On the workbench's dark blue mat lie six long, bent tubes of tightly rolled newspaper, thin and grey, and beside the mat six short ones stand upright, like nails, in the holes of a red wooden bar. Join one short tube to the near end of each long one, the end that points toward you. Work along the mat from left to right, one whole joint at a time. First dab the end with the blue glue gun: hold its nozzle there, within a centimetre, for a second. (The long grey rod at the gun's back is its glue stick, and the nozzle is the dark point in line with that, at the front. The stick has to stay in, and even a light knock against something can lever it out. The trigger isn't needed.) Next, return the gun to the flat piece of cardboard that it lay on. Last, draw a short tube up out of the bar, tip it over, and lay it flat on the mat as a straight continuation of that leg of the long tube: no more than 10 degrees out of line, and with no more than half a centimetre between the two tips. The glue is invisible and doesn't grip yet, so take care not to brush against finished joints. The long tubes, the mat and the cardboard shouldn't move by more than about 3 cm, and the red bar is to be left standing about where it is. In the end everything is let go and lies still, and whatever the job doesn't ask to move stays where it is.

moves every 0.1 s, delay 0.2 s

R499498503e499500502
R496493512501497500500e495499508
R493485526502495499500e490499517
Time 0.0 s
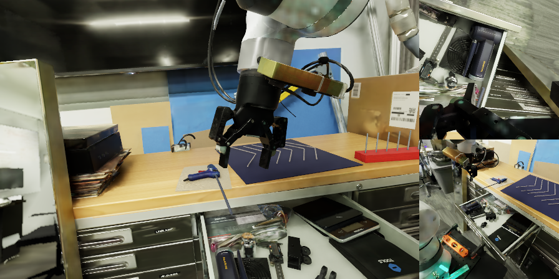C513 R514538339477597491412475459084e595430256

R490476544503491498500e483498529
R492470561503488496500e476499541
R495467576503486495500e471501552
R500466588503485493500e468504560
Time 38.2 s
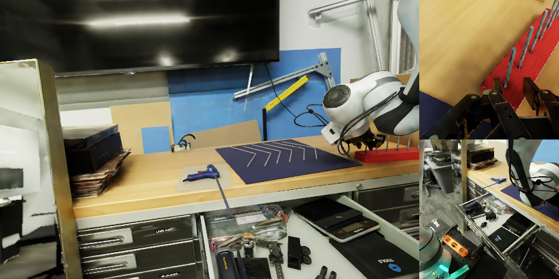C513 R642560433565558550561499421028e600448314

R504504507
R502503505
R501502504
R500501503
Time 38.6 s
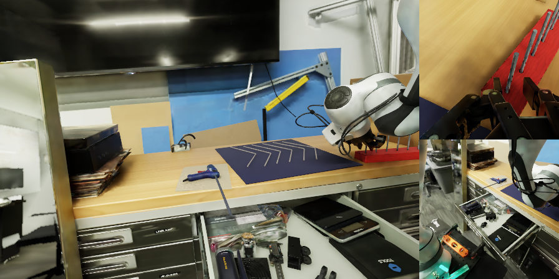C513 R644561435565558550561500421028e601449316

R500501502
R500501502
R500501502
hold
hold
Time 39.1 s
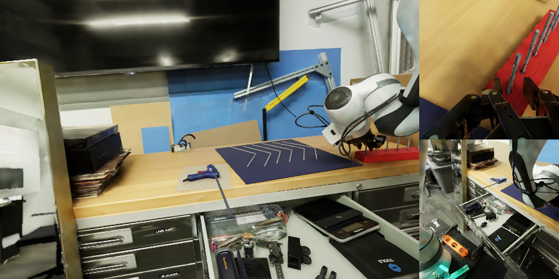C513 R644561435565558550562500421028e601449316

hold
hold
hold
R500500500500500500472
R500500500500500500472
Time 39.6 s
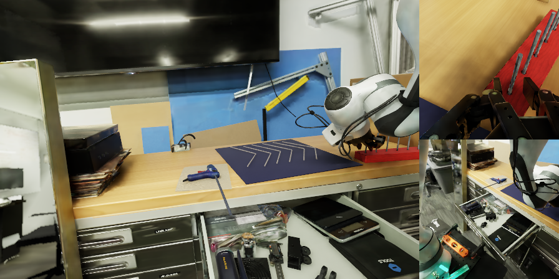C513 R644562436564558550562500421028e601450317

R500500500500500500475
R500500500500500500485
R500500500500500500494
hold
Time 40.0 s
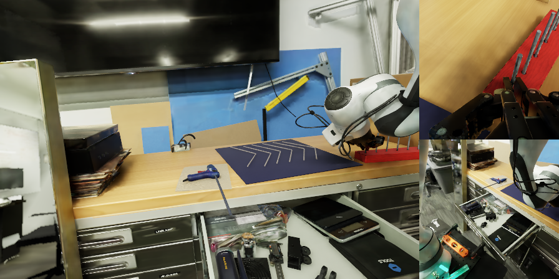C513 R644562436564558550562500421005e601450317

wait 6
R499495498
R499490497
R499485497
R499480496
R499477496
R498476494
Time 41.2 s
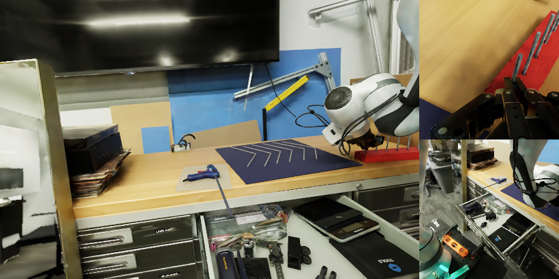C513 R644561436564557551562500421004e601449316

R498475493
R498475491
R494468490499502502497
R490462488500504504497
